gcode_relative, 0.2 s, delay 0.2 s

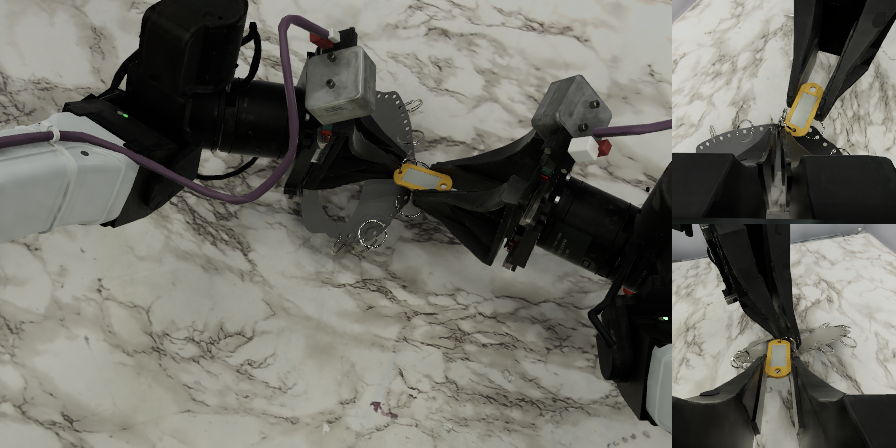R 445 31 113, 13 99 -4, 99 -13 -8, 20. L 459 71 98, 34 -91 -24, -94 -35 1, 2. Camera 134 -4 755, 36 14 -92, 37 -93 0

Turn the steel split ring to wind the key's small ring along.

T1 G91 G1 X-0.6 Y0.7 Z0.2 A0.0 B0.0 C0.0 S0.0
T2 G91 G1 X0.0 Y-0.2 Z-0.4 A0.0 B0.0 C0.0 S0.0
